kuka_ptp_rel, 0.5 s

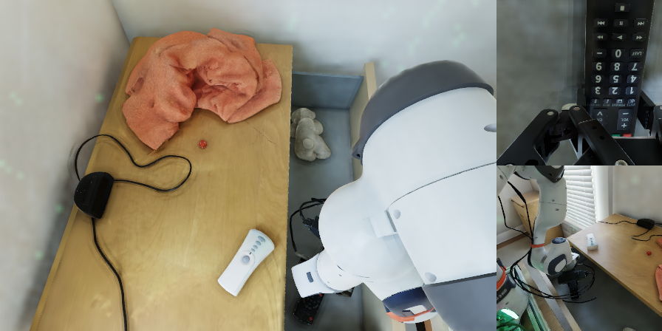R joints 16 59 -3 -147 -6 207 -45, 292 69 -215, -1 0 -100, -89 45 1, 51. Camera 468 188 671, 3 -46 -89, -100 -5 0

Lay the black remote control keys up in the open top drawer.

PTP_REL {A1 -0.06, A2 0.04, A3 0.09, A4 -0.04, A5 0.19, A6 0.08, A7 -0.18}
GRIP(10.9)
